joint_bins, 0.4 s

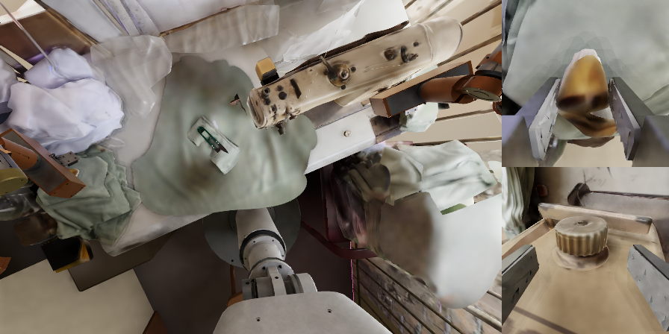R joints 144 -60 -126 -110 46 124 -143, 431 -362 153, 28 -26 -92, -32 88 -35, 53. L joints 74 63 -63 -118 -46 126 -8, 264 528 94, -23 27 -94, -75 -66 0, 27. Camera 276 73 680, -4 -7 -100, -6 -100 8

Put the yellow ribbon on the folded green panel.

128 128 128 128 128 128 128 156 132 132 127 131 136 125 133 134
